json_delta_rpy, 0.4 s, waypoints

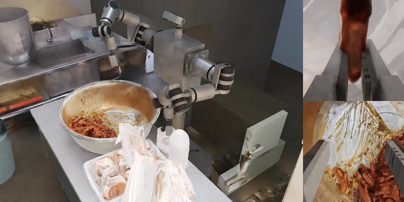R 329 -195 399, -14 17 -98, 60 80 6, 37. L 212 220 61, 0 7 -100, -59 -80 -5, 7. Camera 1127 1361 1354, -46 -68 -56, -83 56 0

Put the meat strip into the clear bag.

{"right": {"position": {"x": 0.1, "y": 0.1, "z": 0.0}, "rotation": {"roll": 0.2, "pitch": 0.1, "yaw": 0.4}, "grip": 0.48}, "left": {"position": {"x": -1.7, "y": -2.9, "z": 8.3}, "rotation": {"roll": -0.5, "pitch": -0.7, "yaw": -0.3}, "grip": 0.26}}
